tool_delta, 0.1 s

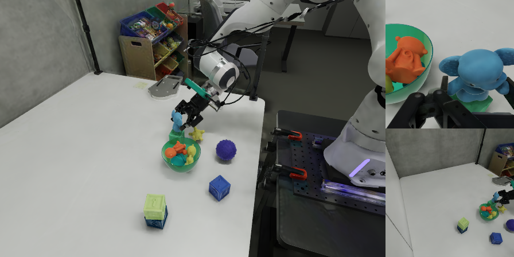R -68 568 688, -72 53 -46, -56 -3 83, 69. Camera 663, 0 65 76, 100 0 0

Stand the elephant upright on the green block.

R489496508500500501461
